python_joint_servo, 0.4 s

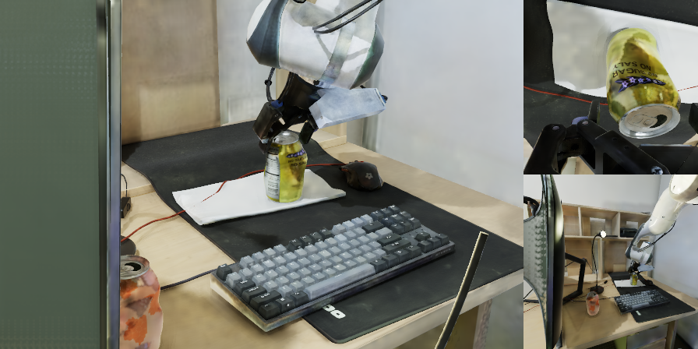R joints 18 37 -12 -108 46 171 -41, 735 51 109, 48 7 -88, -13 99 1, 88. Camera -197 609 484, 81 -45 -37, -48 -87 0
arm.servo_j([0.322, 0.645, -0.202, -1.882, 0.798, 2.991, -0.723])
arm.gripper.move(0.088)

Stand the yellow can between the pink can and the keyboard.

arm.servo_j([0.320, 0.654, -0.192, -1.881, 0.798, 3.025, -0.721])
